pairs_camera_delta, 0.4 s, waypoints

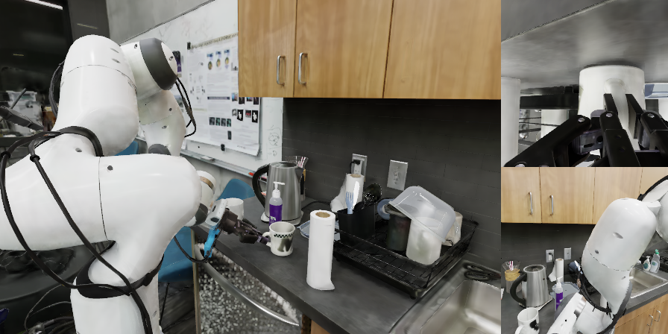R 45 241 972, 89 44 13, -2 -25 97, 15. Camera 517, 0 -97 -24

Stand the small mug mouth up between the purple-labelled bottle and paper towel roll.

position x=+0 y=+0 z=+1 rotation rx=-0.8 ry=-0.1 rz=-0.3 grip=-15
